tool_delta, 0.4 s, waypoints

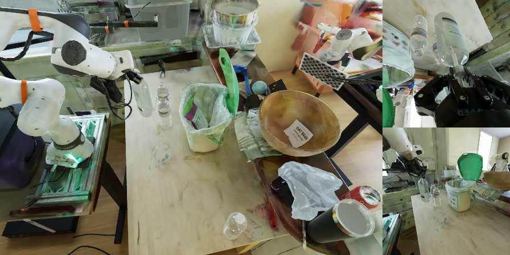R -228 599 723, 28 75 60, -82 -14 56, 31. Camera 880, 0 80 60, 100 0 0

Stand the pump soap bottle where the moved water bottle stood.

R590396409505501503469
